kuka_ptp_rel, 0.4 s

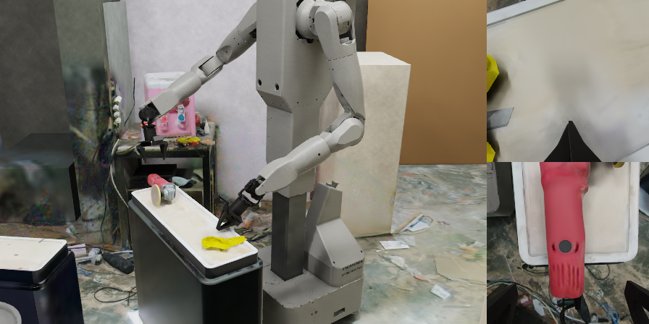R joints -15 -52 38 77 12 -6 63, 500 -385 829, 2 31 -95, 100 -5 0, 89. L joints -10 13 -15 -77 1 21 13, 472 152 701, 61 -31 -74, -43 -90 2, 0. Torso joints -135. Base. Camera 1284 1547 1559, -52 -78 -34, -83 55 0

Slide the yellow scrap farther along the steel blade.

R: PTP_REL {A1 0.14, A2 -0.08, A3 -0.04, A4 0.01, A5 -0.05, A6 -0.05, A7 0.12}
R: GRIP(89.6)
L: PTP_REL {A1 -0.46, A2 0.93, A3 0.70, A4 0.22, A5 0.60, A6 -1.23, A7 1.10}
